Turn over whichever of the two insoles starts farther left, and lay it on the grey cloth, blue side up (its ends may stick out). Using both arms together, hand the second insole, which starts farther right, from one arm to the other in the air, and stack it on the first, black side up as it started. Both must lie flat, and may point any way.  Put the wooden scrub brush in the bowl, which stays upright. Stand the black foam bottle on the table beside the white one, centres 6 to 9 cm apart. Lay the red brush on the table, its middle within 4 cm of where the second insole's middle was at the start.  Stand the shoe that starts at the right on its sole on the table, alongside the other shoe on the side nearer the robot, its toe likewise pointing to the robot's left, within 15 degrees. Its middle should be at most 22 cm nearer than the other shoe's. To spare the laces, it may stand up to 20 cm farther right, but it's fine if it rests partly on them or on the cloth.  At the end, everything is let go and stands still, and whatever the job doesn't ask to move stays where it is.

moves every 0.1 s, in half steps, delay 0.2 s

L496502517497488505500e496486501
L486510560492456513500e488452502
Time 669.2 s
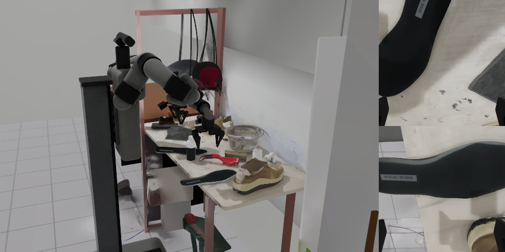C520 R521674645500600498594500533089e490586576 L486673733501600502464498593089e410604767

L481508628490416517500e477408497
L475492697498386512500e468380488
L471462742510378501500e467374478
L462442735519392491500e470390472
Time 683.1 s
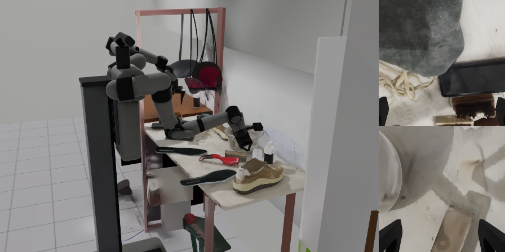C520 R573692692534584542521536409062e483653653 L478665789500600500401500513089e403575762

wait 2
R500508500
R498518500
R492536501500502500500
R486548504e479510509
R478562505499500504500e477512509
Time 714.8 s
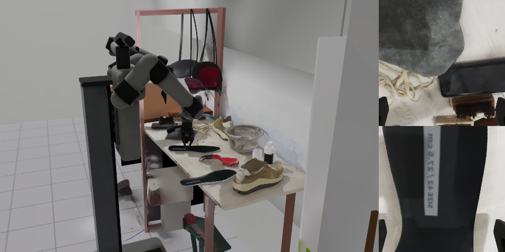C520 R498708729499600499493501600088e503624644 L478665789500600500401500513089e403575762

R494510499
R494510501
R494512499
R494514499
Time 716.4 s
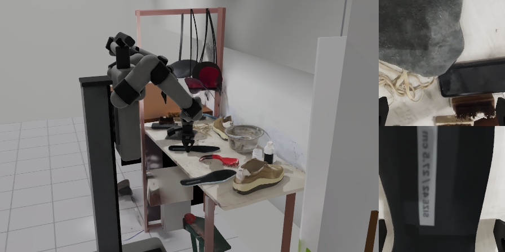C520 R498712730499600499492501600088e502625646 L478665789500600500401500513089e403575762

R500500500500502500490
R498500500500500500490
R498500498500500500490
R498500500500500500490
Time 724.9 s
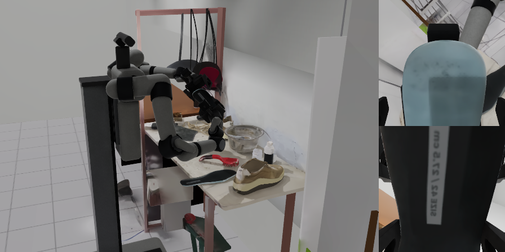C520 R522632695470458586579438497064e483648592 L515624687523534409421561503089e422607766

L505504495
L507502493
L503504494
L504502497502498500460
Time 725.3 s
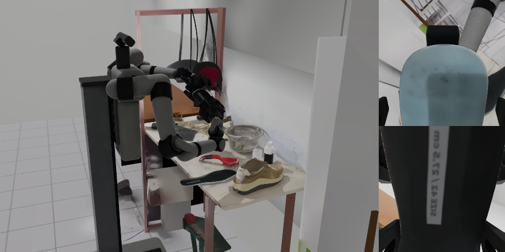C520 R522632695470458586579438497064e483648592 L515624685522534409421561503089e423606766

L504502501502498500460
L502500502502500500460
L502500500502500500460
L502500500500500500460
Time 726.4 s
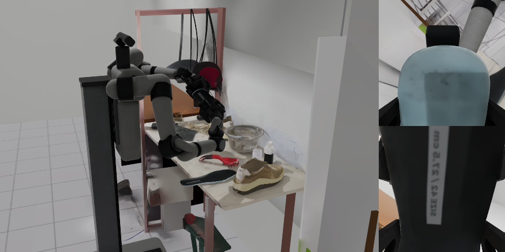C520 R522632695471458586579438497064e483648592 L516625685522534409421561503066e423607765

R500500500500500500517
hold
hold
hold
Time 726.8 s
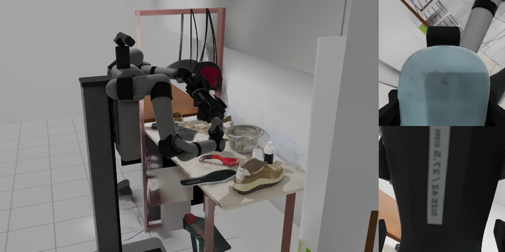C520 R522632695471458586579438497088e483648592 L516624684522534409421561503066e424607765

hold
R502506488
R507512477
R509518475
R506514485
R505510489
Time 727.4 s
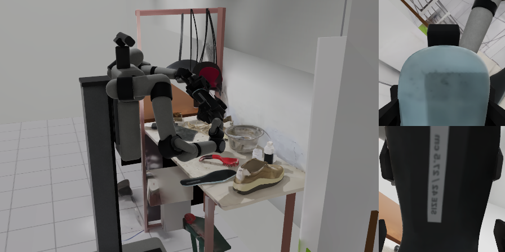C520 R522633692471457585579439496088e483648591 L516624684522534409421561503066e424607765

R506508487
R508510485
R506510487
R505508489
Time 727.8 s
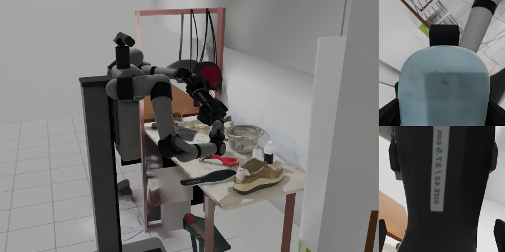C520 R523634690471457585579439496088e482647590 L516624684522534409421561503066e424607765

R505508489
R506508487
R507508489
R505506493
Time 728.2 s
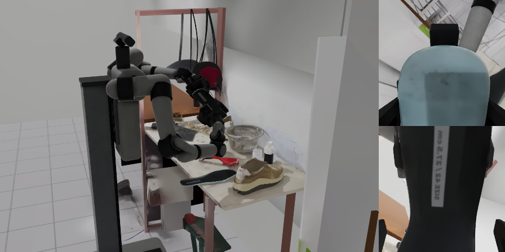C520 R524635688471457585579439496088e483647590 L516624684522534409421561503066e424607765

R502504498
R504504497
R504504497
R502502498
hold
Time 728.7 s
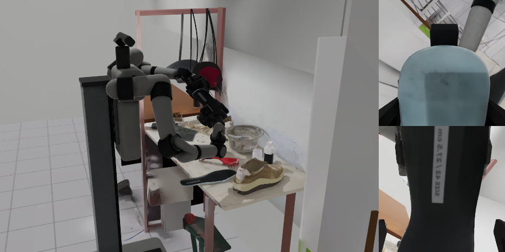C520 R524636688471457585579439496088e483647589 L516624684522534409421561503066e424607765

L506524511506496503490e498498500
L518584546523484517490e494496501
L526664599545470534490e488494502
L512724656563460548490e484494500
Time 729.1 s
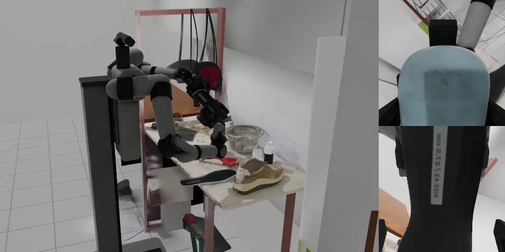C520 R524636687471457586579439497088e483646589 L517628686524538411419559504066e423607765

L480746705572454557490e482492500
L438736735575450560490e482490500
L403700744575452558490e482490500
L386648726566460551490e484492500
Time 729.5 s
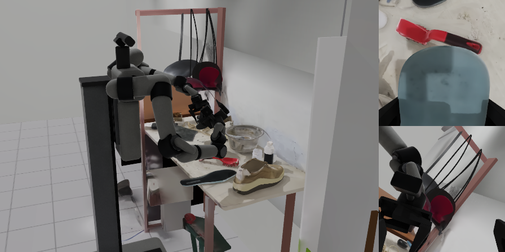C520 R524636687471458586579439497088e483646589 L518672721525581447404528496066e421605765

L395596678552468537490e488494500
L428550609532480524490e490496499
L469518537512494511490e496500501
L494504501
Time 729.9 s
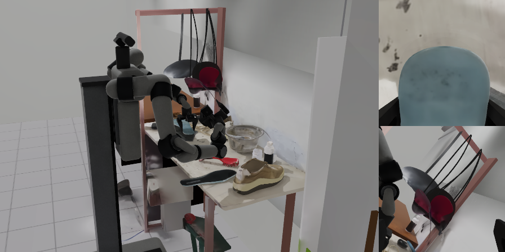C520 R524636687471458586579439497088e483646589 L497700763504600492403502474066e418604765

L499502494
L501500494
L501500496
L501500496
L499500496
L499500496
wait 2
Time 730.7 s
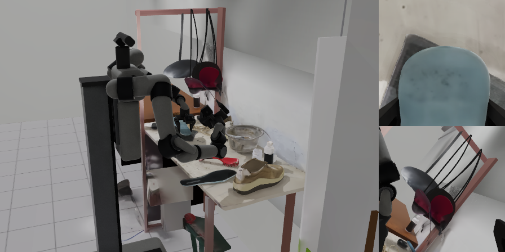C520 R524636687471458586579439497089e483646589 L495701766501600495404500473066e418603765

hold
L500508498
L500514498
L500524498
L500530502
L500524502
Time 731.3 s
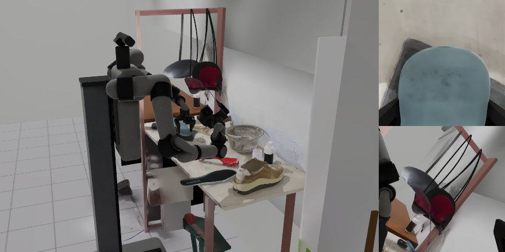C520 R524636687471458586579439497089e483646589 L495703766501600495404499474066e418604765

L504516499
L506514501
L504510501500500498525
L504506501500500498525
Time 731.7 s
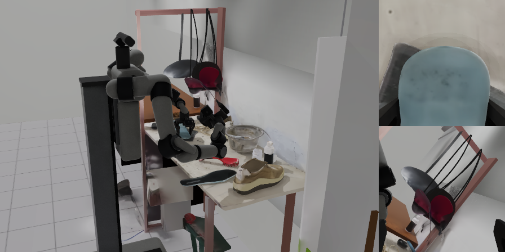C520 R524636687471458586579439497089e483646589 L494707765500600494404498473065e419607765

L506500503499500496522
L506500503499500496505
L505500503
L503502504
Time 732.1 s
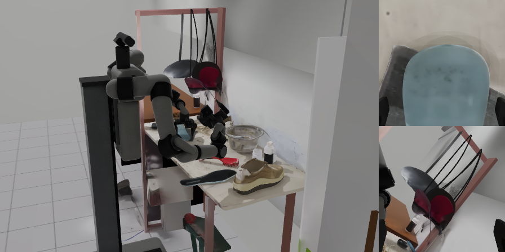C520 R524636687471458586579439497089e483646589 L494708765500600494404499474089e419608765

hold
L502486500
L502470498502502500500
L504452487508508499500
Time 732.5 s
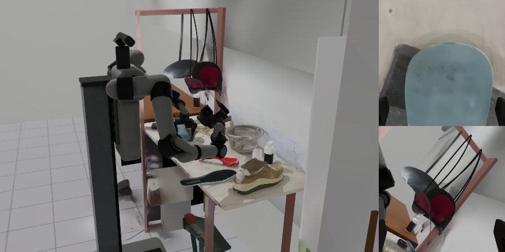C520 R524636687471458586579439497089e483646589 L494708766501600494404499474089e419607765

L506440483514514496500
L506450469520524495500
L506462467523528495500
L508468458523530495500
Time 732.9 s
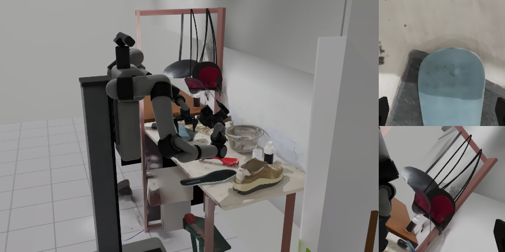C520 R524636687471458586579439497089e483646589 L496700762504600500402504482089e417603765

L508466458525530494500
L509464460525528494500
L512464458525528492500
L512464458525530492500
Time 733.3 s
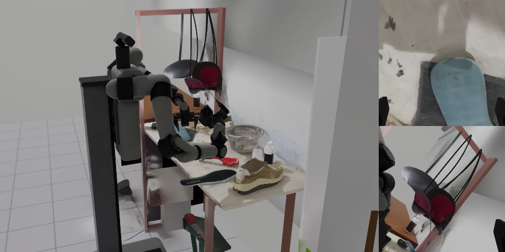C520 R524636687471458586579439497089e483646589 L498694754510598516401509504089e417600765

L515466451523532493500
L515464451523530493500
L516464453523530493500
L515464451523530493500
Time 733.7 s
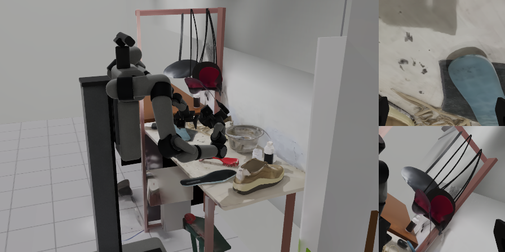C520 R524636687471458586579439497089e483646589 L500688746520593531405511528089e418598764

L516464453523530491500
L515464449523532493500e525482492
L513464450523532493500e529478492
L522460455525530490500
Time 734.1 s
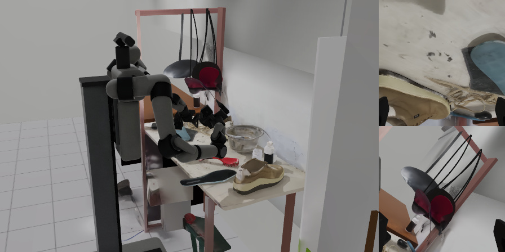C520 R524636687471458586579439497089e483646589 L502682737532586540414509549089e420598763

L521460459527530490500
L513466452525532492500
L511466450523532493500
L515464449523530493500e533476487
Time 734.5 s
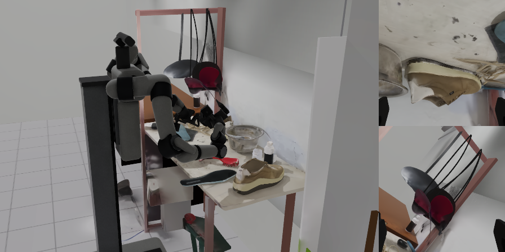C520 R524636687471458586579439497089e483646589 L505675728546576546427503568089e425595762

L513464450525530492500e538472485
L520460453527532490500
L518462457525532490500
L512468458523530493500
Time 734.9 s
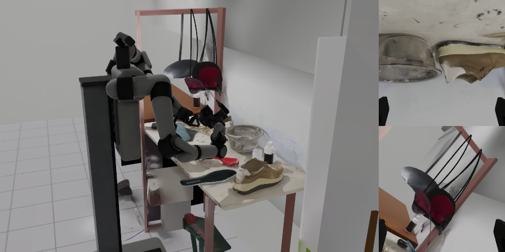C520 R524636687471458586579439497089e483646589 L507670719558567546442495581089e430592760

L510468458523528493500
L507474467518520496500e530474484
L505482475512514496500e526474484
L505488489508506497500
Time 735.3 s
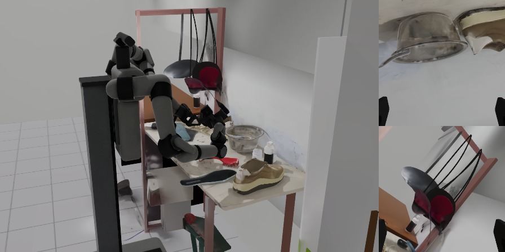C520 R524636687471458586579439497089e483646589 L510663710572555542461482590089e435589758

L502496502
hold
hold
hold
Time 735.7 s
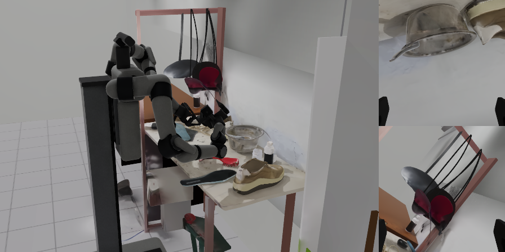C520 R524636687471458586579439497089e483646589 L511662708575553540466479591089e438586756

hold
hold
hold
hold
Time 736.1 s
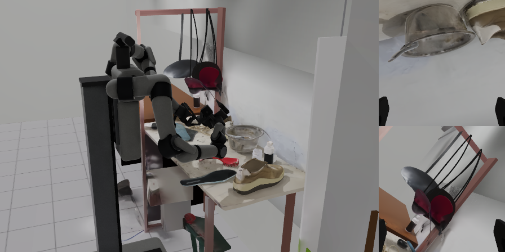C520 R524636687471458586579439497089e483646589 L511662708575553541465478591089e438586756

R497508496495496497500
R495516495491494493500
R490532487484488488500
R489546481477484483500
R487552478473480482500
R487552476473480482500
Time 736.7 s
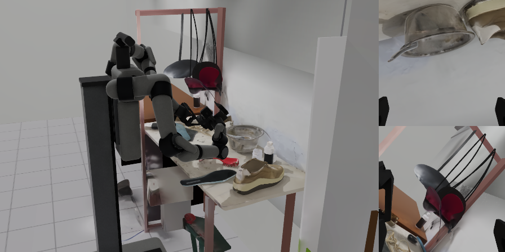C520 R522640685463466586575434506089e484644588 L511662708574552541465478591089e438586756

R486552474473480480500
R486554474473480480500
R488554471473480482500
R488554471471480482500
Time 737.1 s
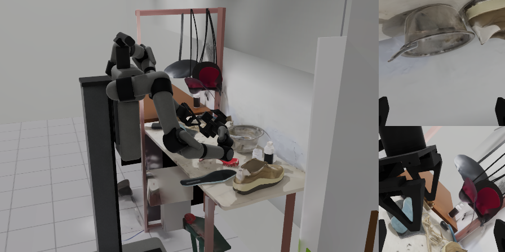C520 R519651680447489584562427530089e488639587 L511662708574552541465478591089e438586756

R490552469471480480500
R489552467471480480500
R491554465471480482500
R489556463471480482500
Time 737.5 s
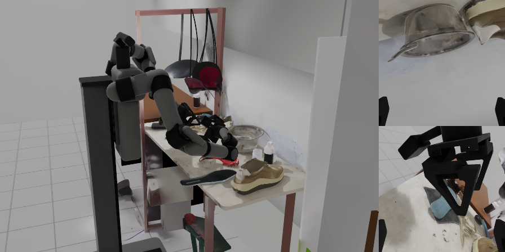C520 R516661675435512575546428552089e491635587 L511662708575552541465478591089e438586756

R491554463471480480500e527460508
R493552463471480480500e530454510
R502546459471482480500
R505542461473482480500
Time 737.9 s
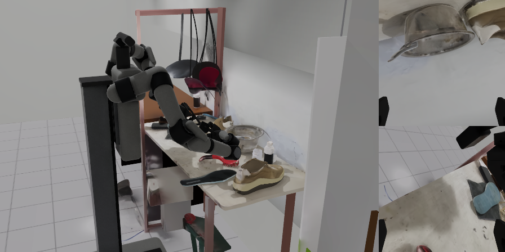C520 R512673667427535559528436571089e494630588 L511662708575552541465478591089e438586756

R494552456469480482500
R494552456470480484500e520468513
R496550454470480484500e523462517
R510538458471482480500
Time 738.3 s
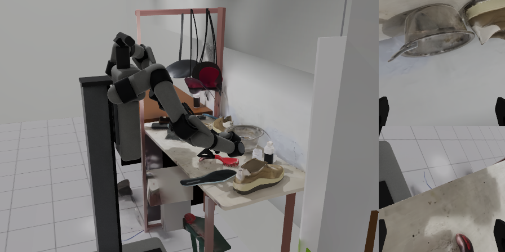C520 R511682659426555540508449586089e497626589 L511662708575552541465478591089e438586756

R507534467473482482500
R497542462472482484500
R493540463472480486500e512478514
R495534464474482487500e515474518
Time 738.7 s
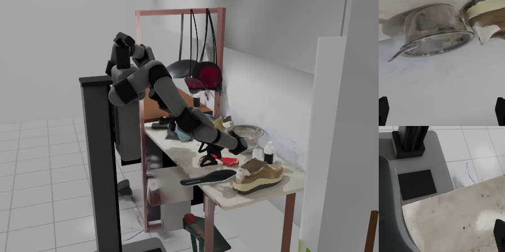C520 R512691649431571517491469595089e500620590 L511662708575552541465478591089e438586756

R509520479482490488500
R512512486488494489500
R504514485489492493500
R500514488489492495500e513480520
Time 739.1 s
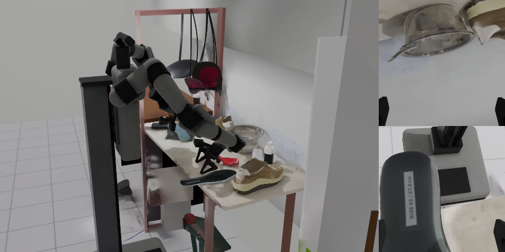C520 R511698642437577497478486597089e501617592 L511662708575552541465478591089e438586756

R498514488489494495500e515474522
R510506497493496495500
R512502498495498495500
R503508495495498497500
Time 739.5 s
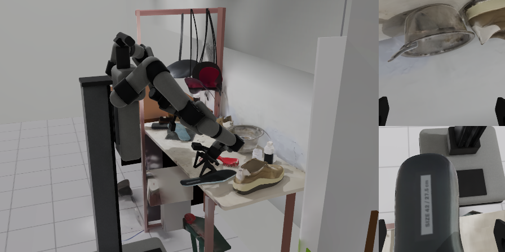C520 R510701638439578488473494596089e503615594 L511662708575552541465478591089e438586756

R499510492494496497500e508482517
R499508492494496497500e511476521
R508504497495498495500
R512498502
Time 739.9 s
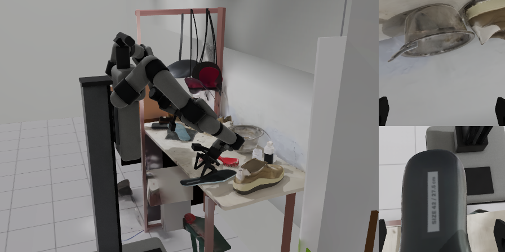C520 R510702637441579484471498596089e504613596 L511662708575552541465478591089e438586756

R505500503
hold
hold
hold
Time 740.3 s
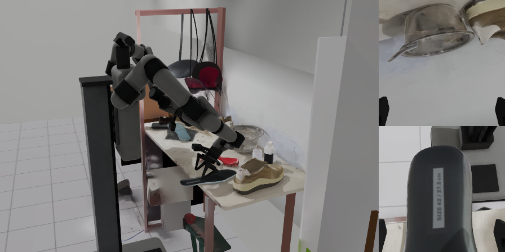C520 R511702636443580481470501595089e504611597 L511662708575552541465478591089e438586756

hold
hold
hold
hold
hold
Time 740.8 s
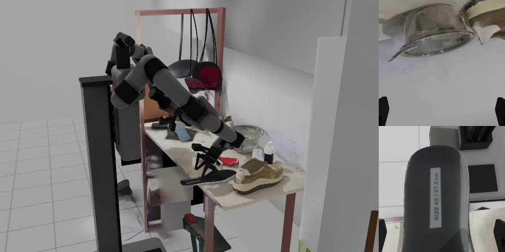C520 R511702637443580482470500595089e504612598 L511662708575552541465478591089e438586756

R500510498
R501518496
R502532498500498502500
R500542498502496502500
R496538501
R494528501e503516520
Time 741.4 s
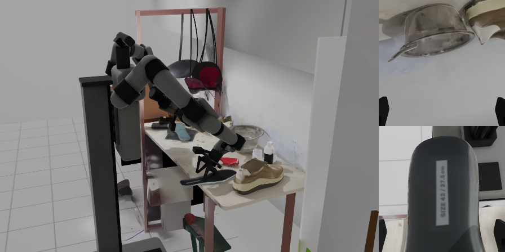C520 R513707635444580480469502595089e505614599 L511662708575552541465478591089e438586756

R498514500502500502495e504504516
R500500500
R500500500500500500504
R500498498500500500505
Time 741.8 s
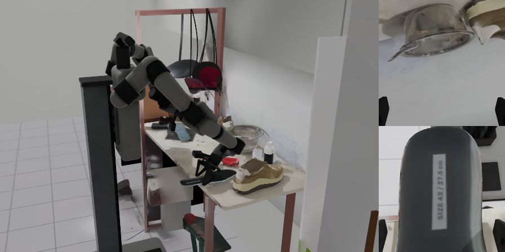C520 R512710636443580482469500595086e505618601 L511662708575552541465478591089e438586756

hold
hold
hold
hold
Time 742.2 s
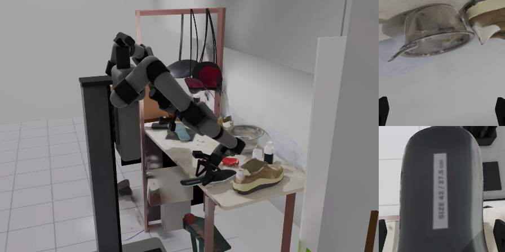C520 R512710636443580482469500595088e505618601 L511662708574552541465478591089e438586756

R500500498
R500502498
hold
R500502498500500500495
